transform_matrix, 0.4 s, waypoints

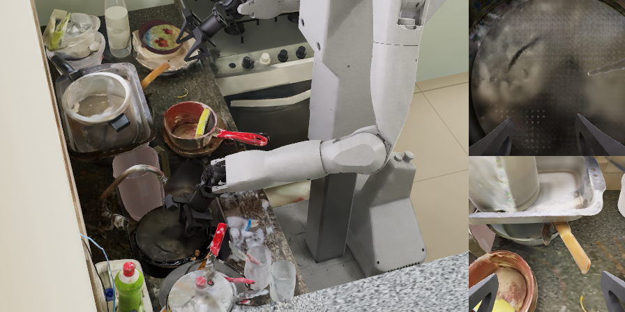R 454 -239 402, 81 0 -59, 0 -100 -1, 89. L 593 216 111, 48 -1 -88, -1 -100 0, 55. Base. Head 0 60. Camera 924 1655 1894, -22 -67 -71, -95 32 0
right matrix: 0.586 -0.003 0.810 0.454 -0.010 -1.000 0.003 -0.239 0.810 -0.010 -0.586 0.402; gripper: 0.089
left matrix: 0.877 -0.011 0.481 0.593 -0.009 -1.000 -0.007 0.216 0.481 0.001 -0.877 0.111; gripper: 0.055
base: 0.000 0.000 0.000
head: 0.000 1.046

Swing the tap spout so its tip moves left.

right matrix: 0.587 -0.004 0.810 0.454 -0.010 -1.000 0.002 -0.239 0.809 -0.009 -0.587 0.402
left matrix: 0.878 -0.011 0.478 0.591 -0.009 -1.000 -0.006 0.218 0.478 0.001 -0.878 0.110; gripper: 0.056
head: 0.000 1.044
